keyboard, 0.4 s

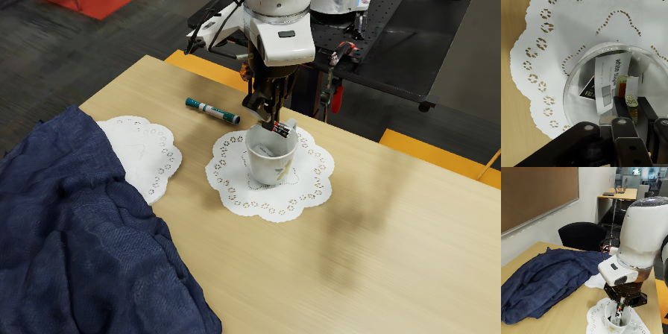R 31 485 519, -1 100 0, 57 0 82, 11. Camera 615, -1 76 65, 100 1 0

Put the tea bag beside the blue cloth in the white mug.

> d1 f21 x11
